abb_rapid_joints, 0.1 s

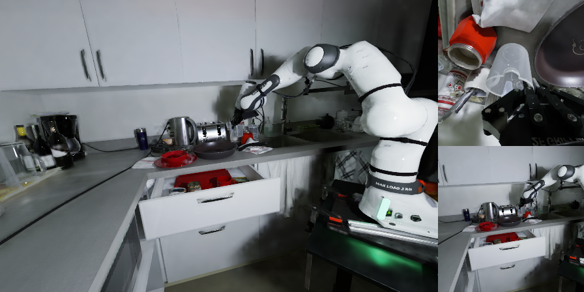R joints -31 35 18 -86 -19 153 3, 803 -234 166, 52 -15 -84, 15 99 -8, 7. Camera 85 759 338, 64 -73 -24, -76 -65 -7
MoveAbsJ [-30.8,35.4,17.6,-86.3,-18.6,152.9,3.0], vmax, fine, tool0;
g_MoveTo 6.8;

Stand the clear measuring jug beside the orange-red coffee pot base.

MoveAbsJ [-35.3,41.5,23.0,-82.6,-16.6,154.2,-9.1], vmax, fine, tool0;
g_MoveTo 0.0;
